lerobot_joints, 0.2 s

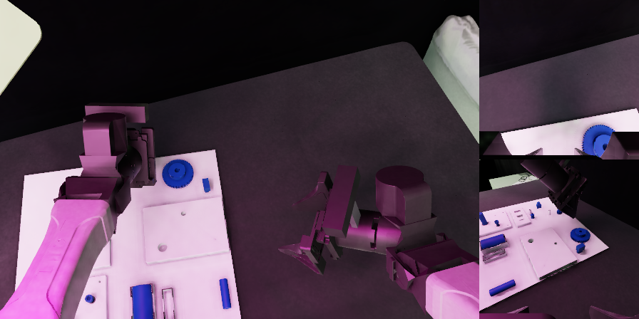R joints -4 79 38 2 -49 -32, 335 -159 108, 56 72 -42, 79 -61 0, 73. L joints -19 131 103 -16 0 0, 550 60 57, 68 -24 -70, -33 -94 1, 38. Camera 158 -2 769, 44 -15 -89, -32 -95 1
{"right_j1.pos": -3.8, "right_j2.pos": 78.9, "right_j3.pos": 38.3, "right_j4.pos": 1.5, "right_j5.pos": -49.0, "right_j6.pos": -31.8, "right_grip.pos": 99, "left_j1.pos": -18.9, "left_j2.pos": 131.0, "left_j3.pos": 103.4, "left_j4.pos": -16.4, "left_j5.pos": 0.4, "left_j6.pos": 0.0, "left_grip.pos": 51}

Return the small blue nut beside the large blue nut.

{"right_j1.pos": -3.8, "right_j2.pos": 78.9, "right_j3.pos": 38.3, "right_j4.pos": 1.5, "right_j5.pos": -49.0, "right_j6.pos": -31.8, "right_grip.pos": 100, "left_j1.pos": -14.9, "left_j2.pos": 126.4, "left_j3.pos": 99.9, "left_j4.pos": -15.6, "left_j5.pos": 0.4, "left_j6.pos": 0.0, "left_grip.pos": 44}
